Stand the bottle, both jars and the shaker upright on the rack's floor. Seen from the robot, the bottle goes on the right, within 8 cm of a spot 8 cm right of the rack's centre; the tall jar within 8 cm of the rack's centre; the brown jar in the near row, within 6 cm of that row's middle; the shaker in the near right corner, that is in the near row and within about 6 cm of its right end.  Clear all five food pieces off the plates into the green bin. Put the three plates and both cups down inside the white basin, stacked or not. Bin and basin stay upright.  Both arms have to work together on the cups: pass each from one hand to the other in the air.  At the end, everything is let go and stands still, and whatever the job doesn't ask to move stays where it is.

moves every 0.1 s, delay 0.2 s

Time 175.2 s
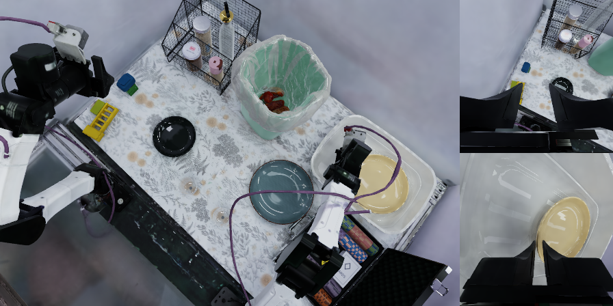C576 R605731297557575534581454465016 L416666347525559577595499470058

R488416502
R491423503504500499500
R476432490503501500500
R459448477
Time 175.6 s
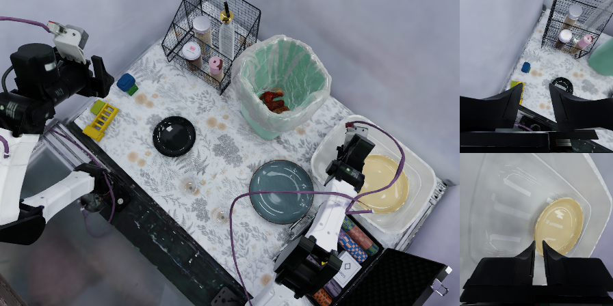C576 R604718299557575534581453466016 L416666347525559577595499470058

R447467471498501503507
R443479471499501503507
R447487473500502502506
R463492480501503501500
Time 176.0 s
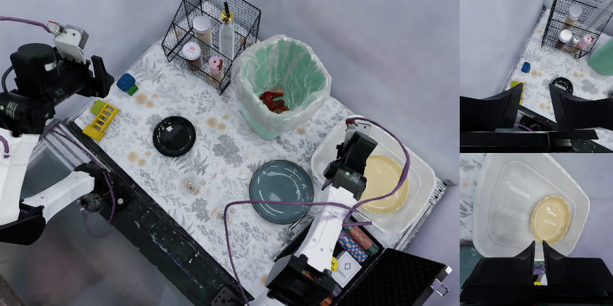C576 R592707292557575534582453468022 L416666347525559577595499470058

R467492485503504500505
R465491487504504498500
R457492484504504498500
R464489489505503498500
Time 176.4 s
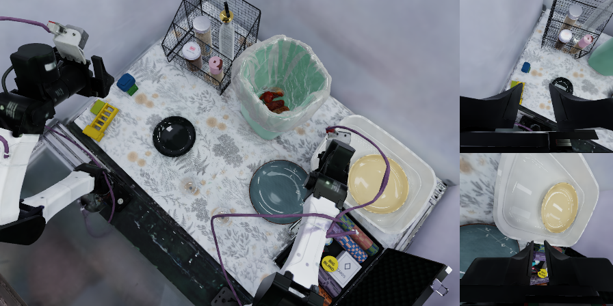C576 R581708286556577531583453469026 L416666347525559577595499470058

R465488493505504496500
R466492494504505494500
R459499491502505493500
R464499493502504495500
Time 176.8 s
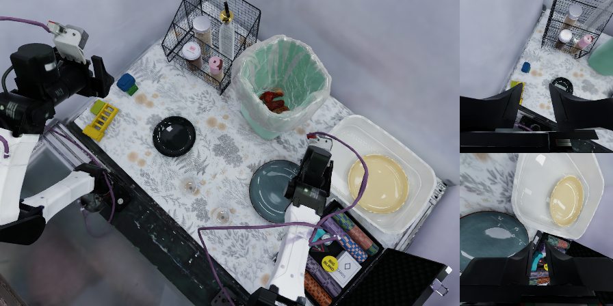C576 R570708283558575532581450469026 L416666347525559577595499470058

R465498496502505493500
R468497498502506491500
R463501497501507489500
R468501497501506491500
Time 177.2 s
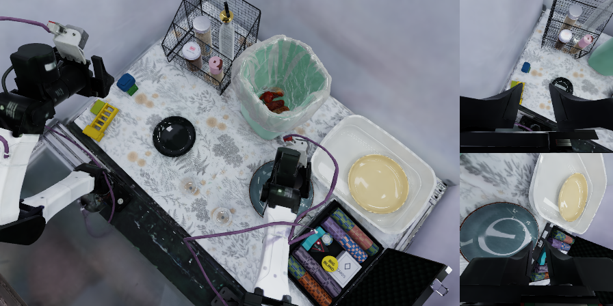C576 R558710282562572531578445471026 L416666347525559577595499470058

R468504498500506490500
R471509497498508489500
R466515497495508487500
R470515496494506489500
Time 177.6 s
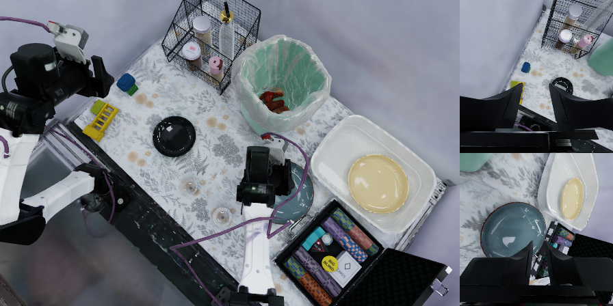C576 R546710285569565533573438470026 L416666347525559577595499470058

R470509498495506489500
R472502500498507488500
R467501504498507486500
R472502500498506488500
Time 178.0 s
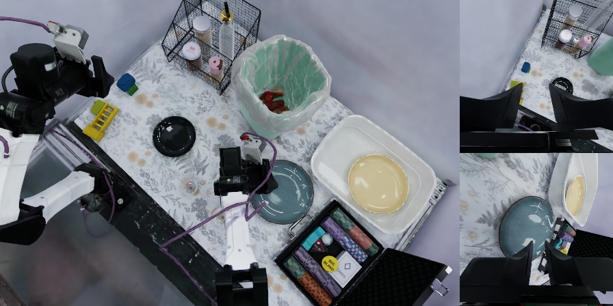C576 R535717286574561528567430473026 L416666347525559577595499470058

R471502500497505490500
R476498500497506491500
R476494506499506492500
R477496504498505493500
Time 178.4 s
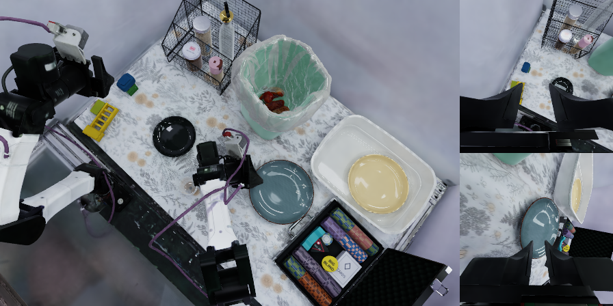C576 R524721290579556526561425474026 L416666347525559577595499470058

R483496496497504494500
R493500492496503494500
R501502492497503494500
R503503494498503495500
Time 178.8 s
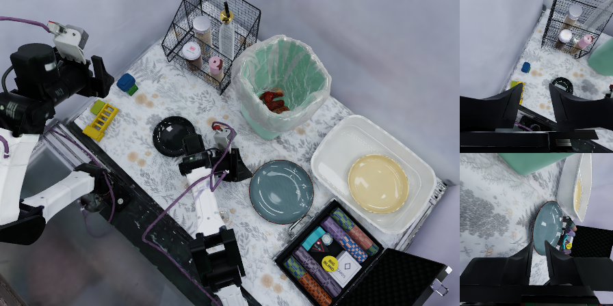C576 R517722294580554525560425472026 L416666347525559577595499470058

R503504495498502495500
R502504496498502496500
R502504497499502496500
R502505498500502496500
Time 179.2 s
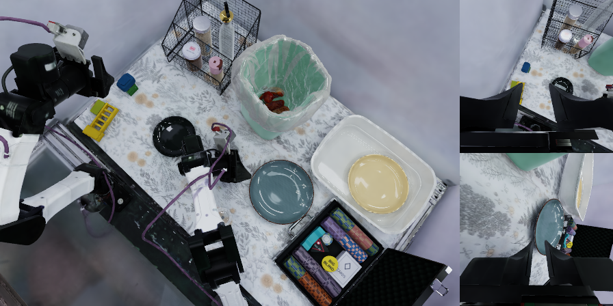C576 R517725293581554524559424473026 L416666347525559577595499470058

R502505499500502496500
R502502498500502496500
R502499498500502496500
R502497497500502496500
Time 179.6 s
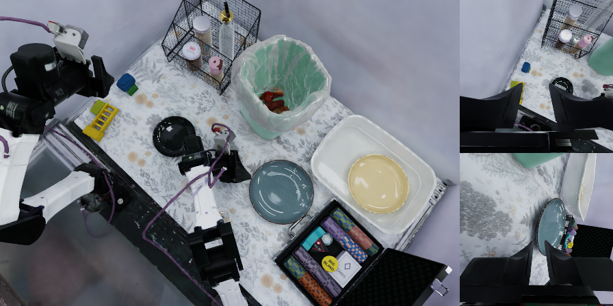C576 R517727293581554523558423474026 L416666347525559577595499470058

R502496498500501496500
R502495498501501496500
R502495498501501496500
R502496498500501497500
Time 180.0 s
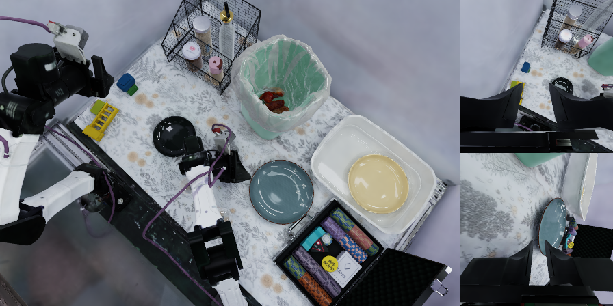C576 R517728293581553523558423473026 L416666347525559577595499470058

R501497498
R500498498
R500498498
R499498498
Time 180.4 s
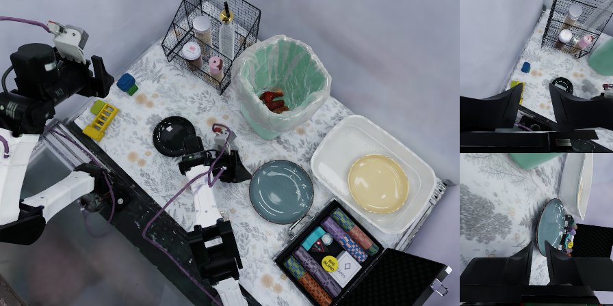C576 R518727293583551523556422472026 L416666347525559577595499470058

R499499498
hold
hold
hold
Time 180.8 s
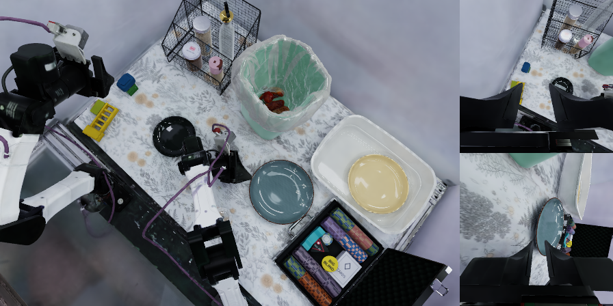C576 R517727293583551522555421473026 L416666347525559577595499470058

hold
R508507497
R516514495
R520518493
R520515494
R517506501504500501500
R512499504505500501500
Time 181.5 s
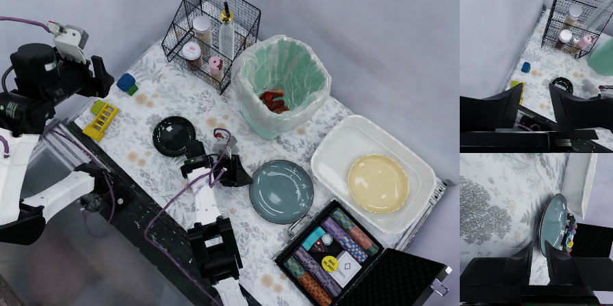C576 R521734289584551520554419476026 L416666347525559577595499470058

R509496504505500501500
R509496502504500502500
R510497500503500502496
R511498499503500502500
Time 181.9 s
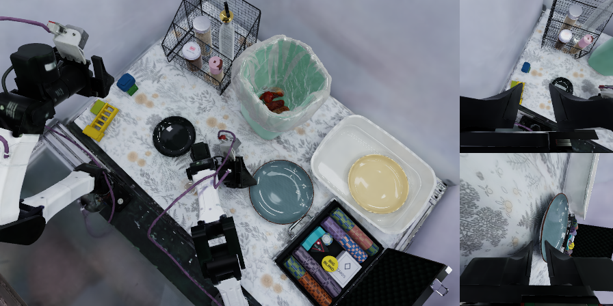C576 R522734289584549521554419475026 L416666347525559577595499470058

R510498500502500502500
R507497500502500502500
R506497500502500503500
R505497500502500503500
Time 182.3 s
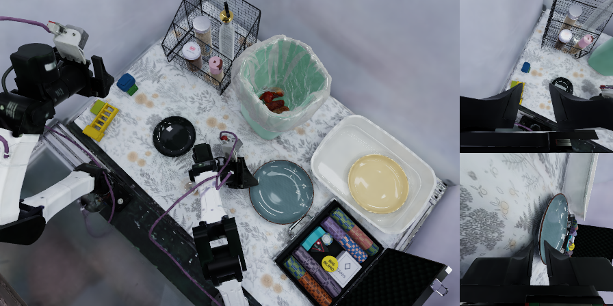C576 R524735289584549522553419475023 L416666347525559577595499470058

R504498500502500503486
R503500501502501503486
R502499501502501503481
R500501502502500503491
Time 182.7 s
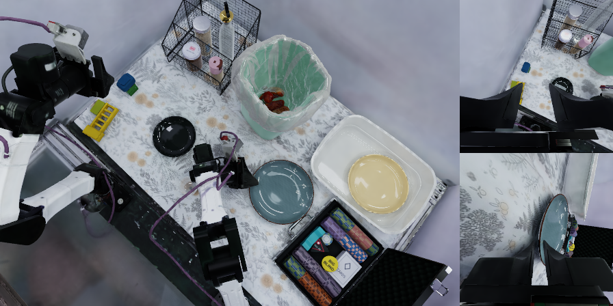C576 R525734289585548522553419475009 L416666347525559577595499470058

R499501502502500503492
R499501501502500503492
R499501501502500503492
R495491502502500503492
R491481503502500504492
R485466504502500503492
R481453506502501504492
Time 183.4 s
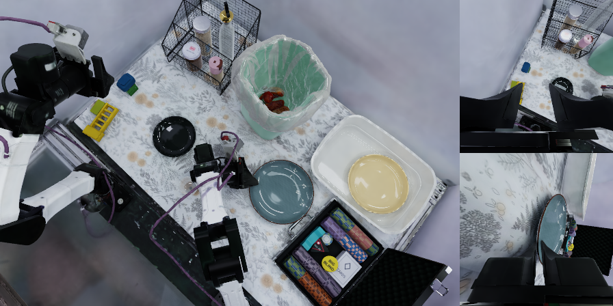C576 R525734289585548522553419475008 L416666347525559577595499470058

R475443505503501504494
R471438502504500504495
R477432480
R489424459497499495500
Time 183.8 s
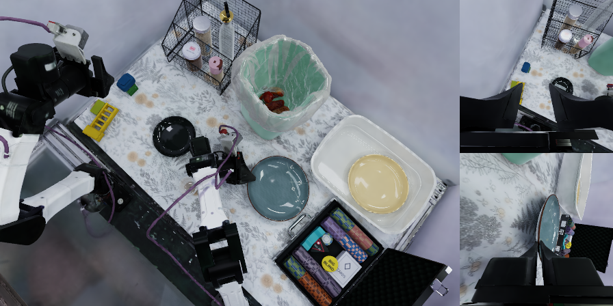C576 R519724293581554523558425469005 L416666347525559577595499470058

R501434459495500493496
R518432455495500492496
R530436452495499491496
R542446460494499492496
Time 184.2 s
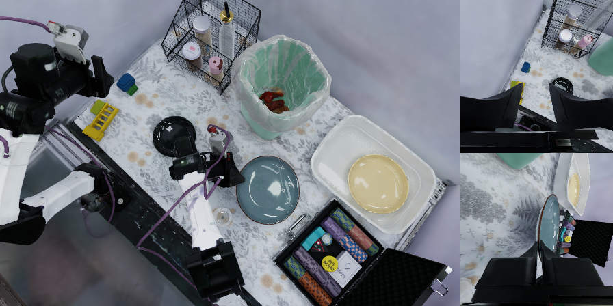C576 R513709287579556525562429467005 L416666347525559577595499470058

R550449472494498492496
R556455486495498492496
R546468492494497492496
R542474496494496492496
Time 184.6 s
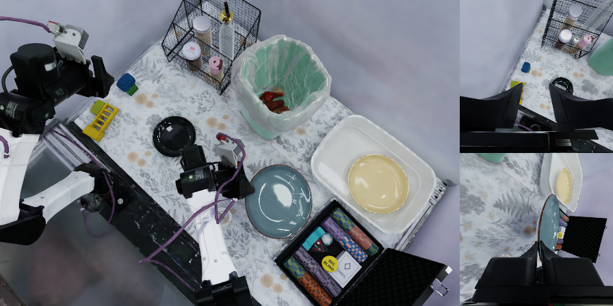C576 R524698278579557524562430465005 L416666347525559577595499470058

R541474500495495493496
R545471502497495494496
R540470501498496494496
R543468501498496494496
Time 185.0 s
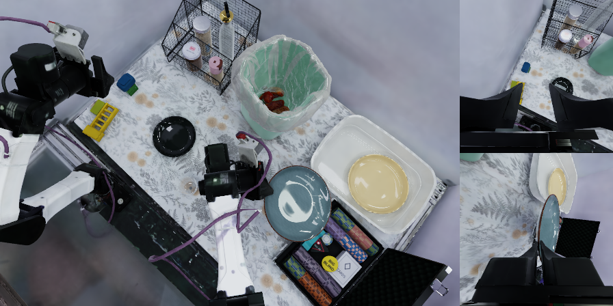C576 R535696278578559522563429469005 L416666347525559577595499470058

R543468502498496494496
R546469504499496494496
R539471504500496494496
R542470506501497494496
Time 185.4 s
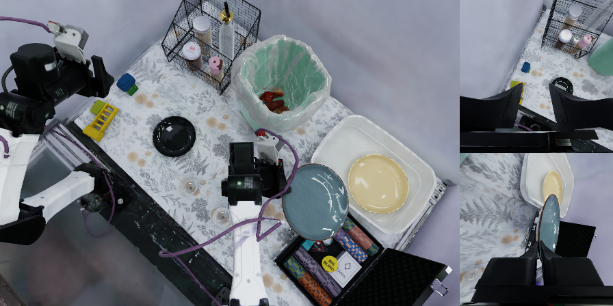C576 R547692279577560522564429470005 L416666347525559577595499470058

R542469509502496494496
R547468512503496494496
R540467513504497494496
R543468516504498493496
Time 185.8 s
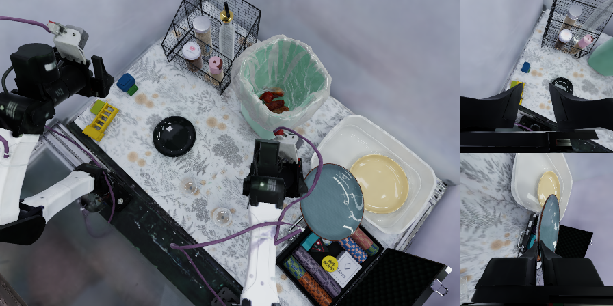C576 R558692279575562521566430473005 L416666347525559577595499470058

R544471520504497492496
R548478523503497493496
R541483521503497493496
R544484521503498493496
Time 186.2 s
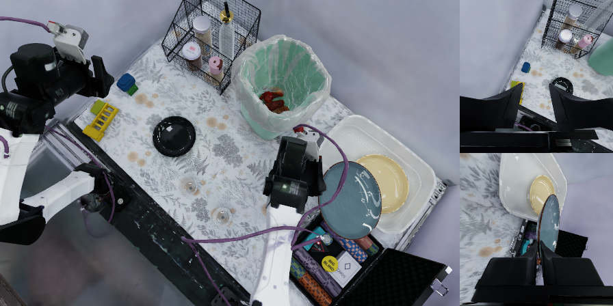C576 R569688281575562523566431472005 L416666347525559577595499470058

R545483523503498493496
R550481527505498492496
R543480526506498492496
R545482523505498491496
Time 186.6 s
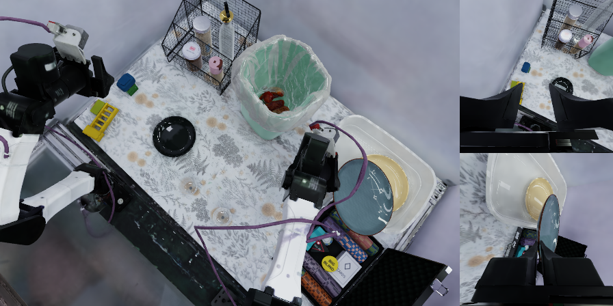C576 R580691284574564522567431473005 L416666347525559577595499470058

R545482523504498491496
R547480526505498491496
R544479525506498491496
R538481521506499491496
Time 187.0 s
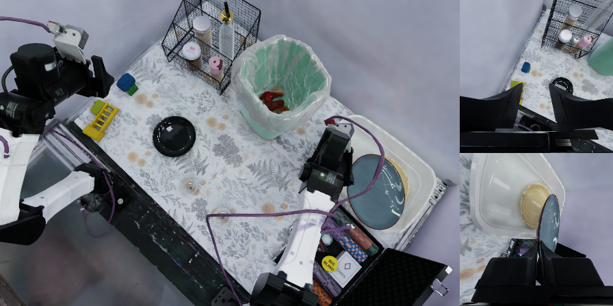C576 R591694288574564521568431474005 L416666347525559577595499470058

R531482518506499491496
R527481518506499491496
R525480518506498490496
R524478518507499490496
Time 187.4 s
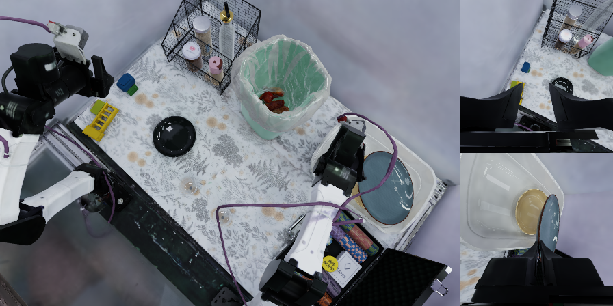C576 R598698290573565521568432474005 L416666347525559577595499470058

R524477516507499490496
R524475516507500490496
R524475515507500490496
R523475515507500489496
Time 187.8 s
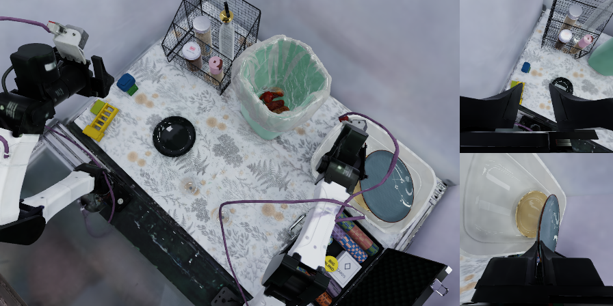C576 R600700291573566521569432475005 L416666347525559577595499470058

R520475514507499490496
R518473513507499490496
R517472513507500490496
R516472512507500490496
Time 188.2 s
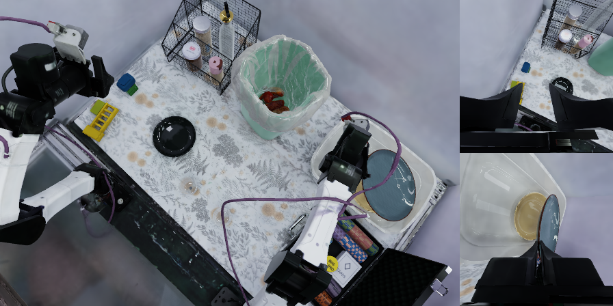C576 R602701292573565522569432475005 L416666347525559577595499470058

R516472512507500490496
R516472512507500490496
R515473511507500490496
R512478508506501492496
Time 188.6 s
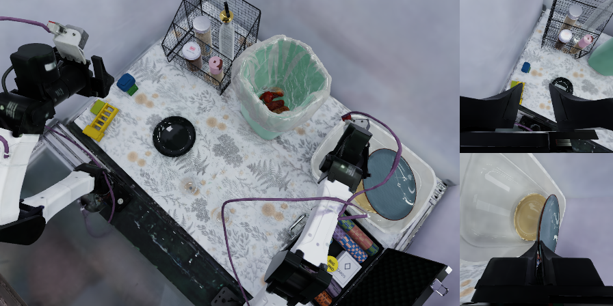C576 R603700293573564523568431475005 L416666347525559577595499470058

R508485504503501494496
R505491500501502496496
R503495498500502497496
R501499498
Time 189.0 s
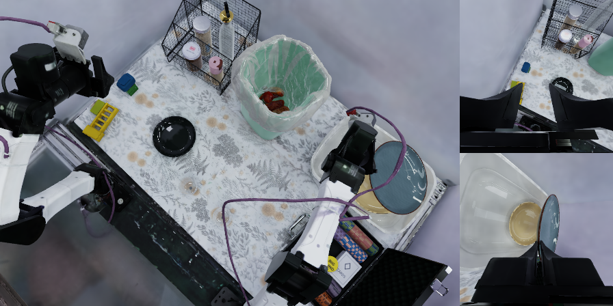C576 R606694296577558527564428472005 L416666347525559577595499470058

hold
R499502499
R498503499
R498503500
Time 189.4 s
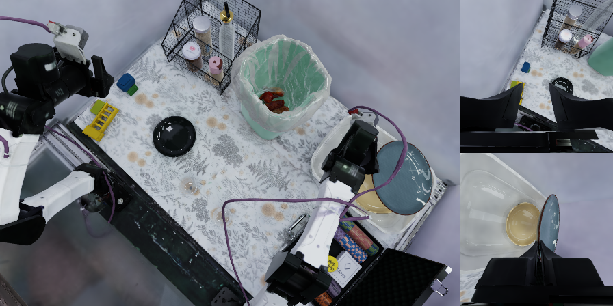C576 R607693295579556526562427471005 L416666347525559577595499470058

R498503500
R498503500
R498503500
R498503500
R499503499
R501515500
R502527500
R502541500
R503547500
R503533502
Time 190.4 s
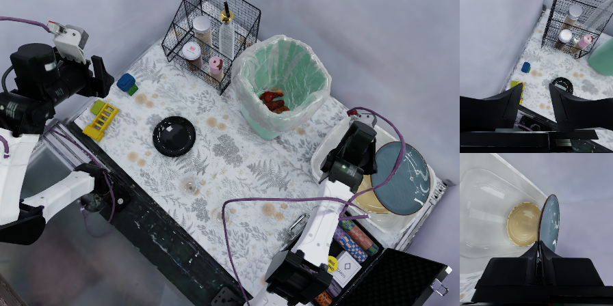C576 R606700295578557525562427472005 L416666347525559577595499470058

R504526504503500499496
R505523506504500499496
R504523505503500499496
R503525503
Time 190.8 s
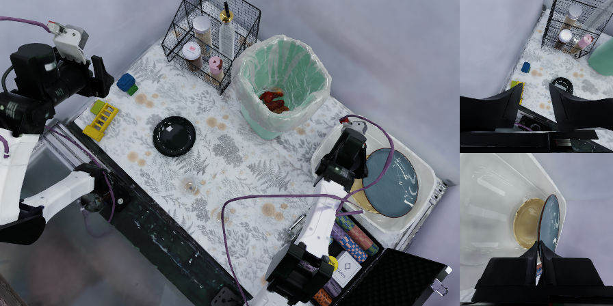C576 R606709295578558525563427472005 L416666347525559577595499470058

R503523501
R502519500
R502514500
R502511500
